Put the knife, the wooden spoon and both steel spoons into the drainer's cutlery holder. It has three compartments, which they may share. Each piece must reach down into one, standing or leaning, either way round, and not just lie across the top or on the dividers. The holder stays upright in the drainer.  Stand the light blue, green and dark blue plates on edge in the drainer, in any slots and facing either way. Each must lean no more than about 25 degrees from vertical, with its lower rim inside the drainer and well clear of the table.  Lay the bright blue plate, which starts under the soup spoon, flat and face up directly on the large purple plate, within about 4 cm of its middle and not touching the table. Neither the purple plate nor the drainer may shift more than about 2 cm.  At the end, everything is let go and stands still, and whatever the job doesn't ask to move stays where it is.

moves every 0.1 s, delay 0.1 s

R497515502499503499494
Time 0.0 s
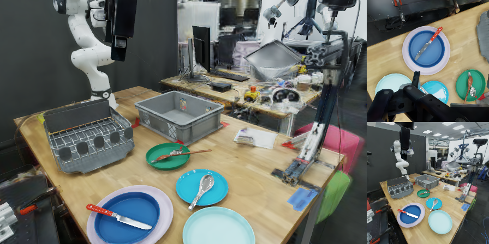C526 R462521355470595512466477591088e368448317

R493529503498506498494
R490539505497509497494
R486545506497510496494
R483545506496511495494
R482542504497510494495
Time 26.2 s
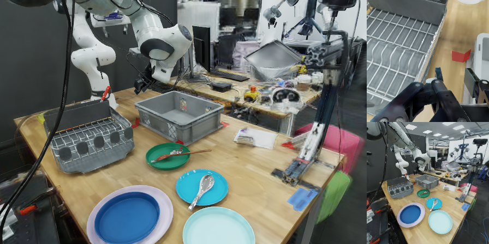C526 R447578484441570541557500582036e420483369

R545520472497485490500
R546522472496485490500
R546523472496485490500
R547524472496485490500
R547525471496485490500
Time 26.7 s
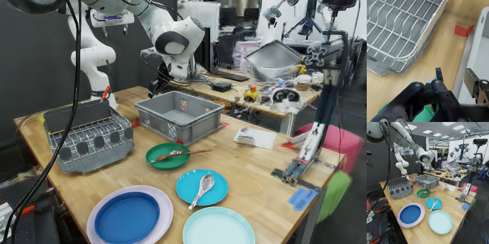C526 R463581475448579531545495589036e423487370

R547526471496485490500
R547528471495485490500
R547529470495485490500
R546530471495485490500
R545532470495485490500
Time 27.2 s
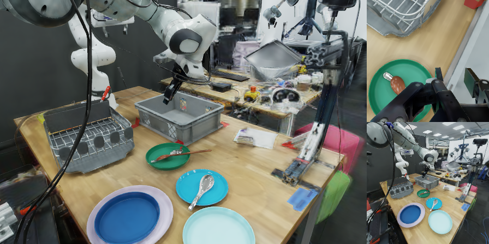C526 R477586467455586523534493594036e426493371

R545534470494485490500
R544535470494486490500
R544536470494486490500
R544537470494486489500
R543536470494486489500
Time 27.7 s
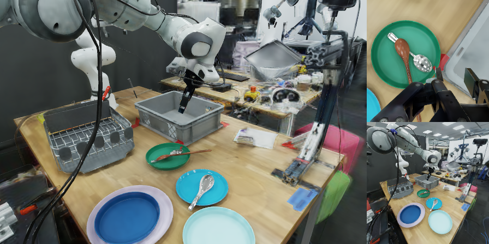C526 R492593459464592515522492597036e429500372

R544537471494486489500
R544537472494486489500
R543536473494487489500
R534531478494489491500
R530528480494490492500
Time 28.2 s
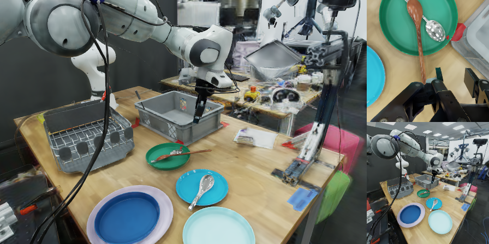C526 R505602452474596509510494599036e432507372

R526525481495490493500
R525524481495491493500
R523523481495491494500
R520522481495492495500
R517520483495493496500
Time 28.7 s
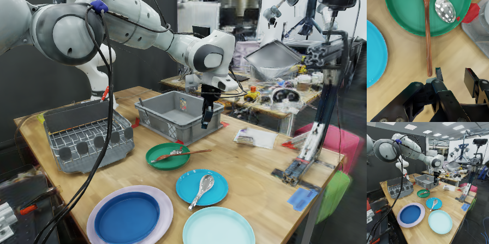C526 R512606449481598506503495600036e433511373

R516520484495493496500
R516519484495493496500
R516519484495493496500
R515519484495494497500
R512517485495494497500
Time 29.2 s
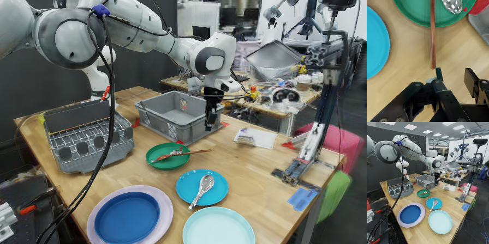C526 R516608447484599505500495600036e434513373

R510516486495495498500
R508515486495495498500
R508514486495495499500
R507514486495495499500
R507514486495495499500
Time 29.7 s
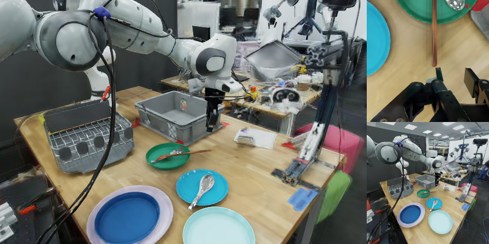C526 R517609447485599504499496600036e434514373

R505513488496496499500
R503509492497498500500
R501503496
R500498499
R500496500
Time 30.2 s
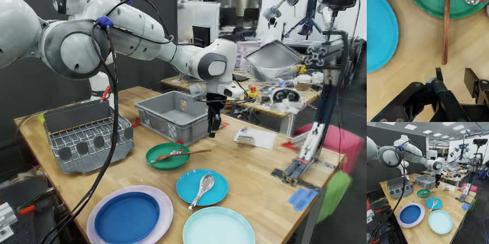C526 R518613443486599499495500600036e435518373

R499497500
hold
hold
hold
hold
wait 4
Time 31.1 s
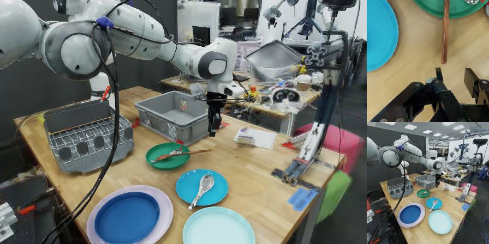C526 R519613443486599499495500600036e435519373

hold
R500498500
R500497501
R500498501
hold
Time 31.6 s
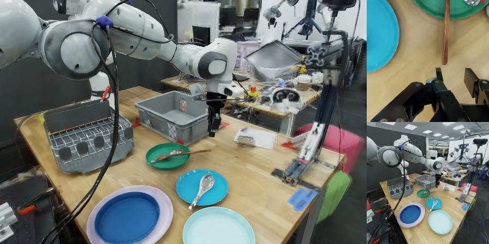C526 R518612443486599499495500600036e435518373

hold
hold
hold
hold
hold
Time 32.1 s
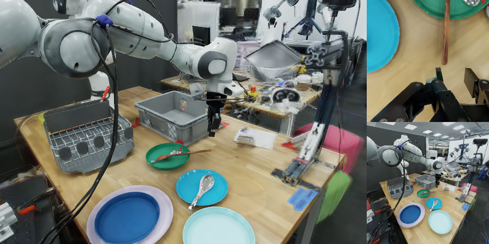C526 R518612443486599499495500600036e434517373

hold
R493513500
R486526499501502500500
R482533498
R479535497
R479530497
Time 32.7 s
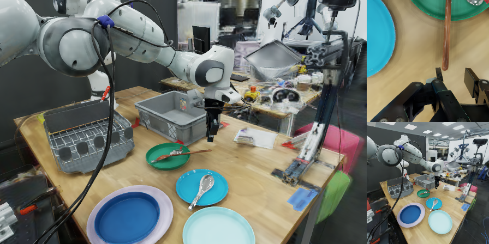C526 R516620443487599500496499600036e434517373

R483522498499503501500
R487518499500503501500
R491514500500503501500
R494513500
R496511501
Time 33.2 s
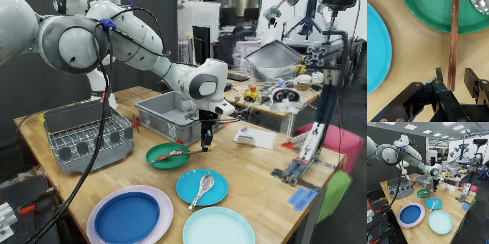C526 R511629442486599499496500600036e434516374

R497510502
R498511503
R499512504
R499511504
R499512505
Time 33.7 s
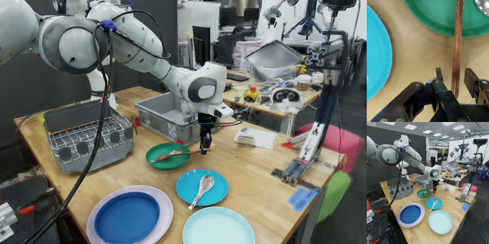C526 R510632441486599499496500600036e434516374

R499512505
R500510505
R500508505
R501506505
R501505505
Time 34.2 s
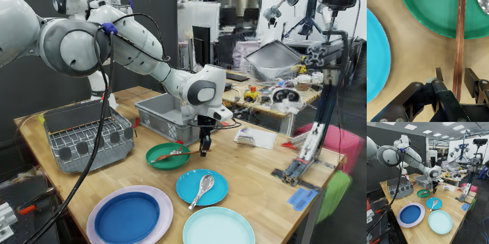C526 R509633441486599499496500600036e434517374

R501505505
R501505505
R501505505
R502503505
R503502504
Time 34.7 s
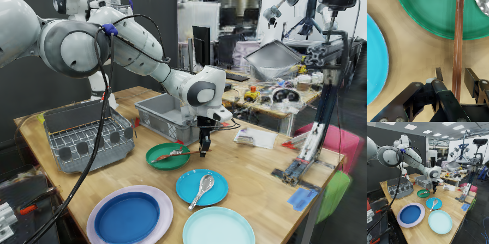C526 R509634442485599500497500600036e434518374

R503500502
R502500500
hold
R500499498
R500499498
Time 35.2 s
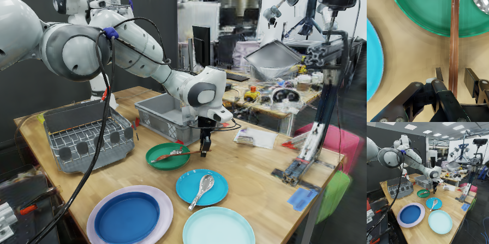C526 R510635443486599501498499600036e434519374

R499499498
R499499499
R498499499
hold
hold
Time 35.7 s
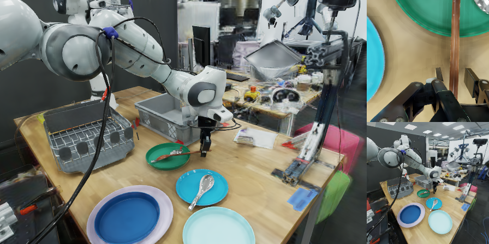C526 R510635443486599500498499600036e434519375

hold
R500499499500500500464
R500499499500500500464
R500499499500500500465
R500499500500500500481
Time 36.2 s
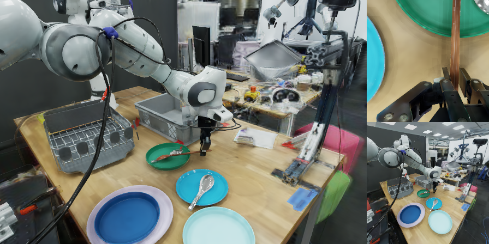C526 R510635443485599500498500600015e434519375

R500499500500500500488
R500499500500500500488
R500499500500500500488
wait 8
R499484500
R498469500
R490455501501495498490
R481446502502491497490
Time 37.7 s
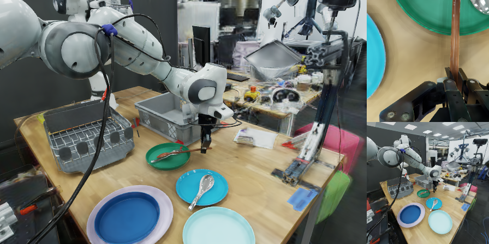C526 R511631443486599501498499600012e433516374

R466444503503484494490
R455444504504479492490
R447446503504475490490
R443447501504473489490
R442448499504472488490
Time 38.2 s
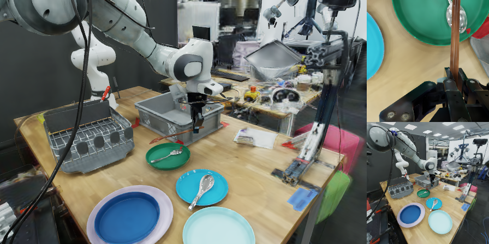C526 R502610450493600505480494598012e425495373

R443448498505472488490
R444448498505472488490
R446448499505471487490
R447448500505471487490
R447448501505471486490
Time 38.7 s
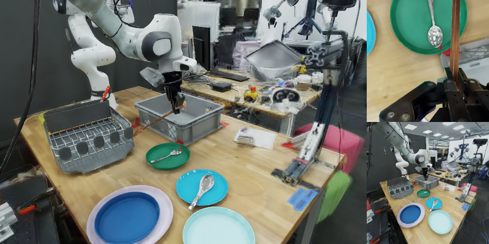C526 R482588455504599513448491585012e409471365

R446450502505471486490
R446451503506471486490
R445454504506471487490
R445456505507471487490
R443460506508471487490
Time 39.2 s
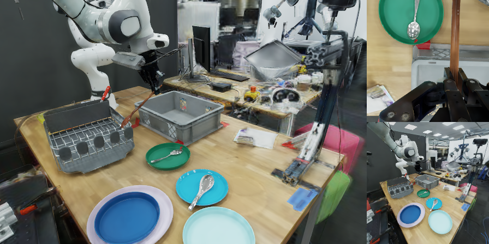C526 R465571459511597523425493566012e397459356

R442462507508471488490
R443469507508474490490
R447473506508476491490
R455479505508479492490
R456483506508480493490
